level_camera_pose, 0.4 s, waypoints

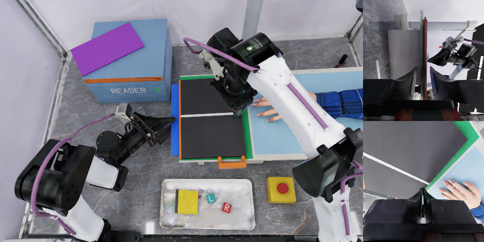R 86 656 347, -10 98 16, 85 0 53, 0. L -98 699 339, 73 1 68, 0 -100 1, 35. Camera 835, -9 89 44, 100 10 0
R521664337490598516585500553000 L476675335573501568500400501035

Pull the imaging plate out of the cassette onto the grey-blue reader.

R521664337490598517585500553000 L476674335573500568500400500036
